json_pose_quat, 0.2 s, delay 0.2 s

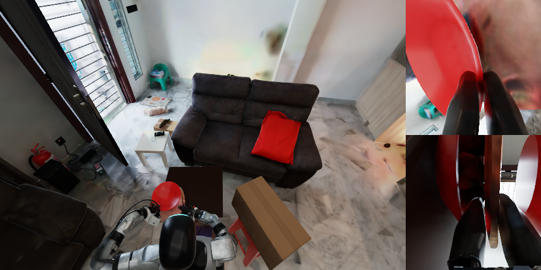R 265 60 810, 45 88 -13, 4 13 99, 11. L 249 176 881, 52 -46 -72, -55 47 -69, 7. Camera -117 -65 1808, 70 -4 -71, -8 -100 -2
{"right": {"position": [0.265, 0.060, 0.810], "rotation": [0.159, 0.168, 0.734, 0.638], "gripper": 0.011}, "left": {"position": [0.249, 0.176, 0.881], "rotation": [0.149, -0.387, 0.843, -0.342], "gripper": 0.007}}

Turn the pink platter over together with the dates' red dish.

{"right": {"position": [0.253, -0.018, 0.826], "rotation": [0.193, 0.223, 0.718, 0.630], "gripper": 0.000}, "left": {"position": [0.263, 0.164, 0.880], "rotation": [0.194, -0.395, 0.801, -0.406], "gripper": 0.000}}
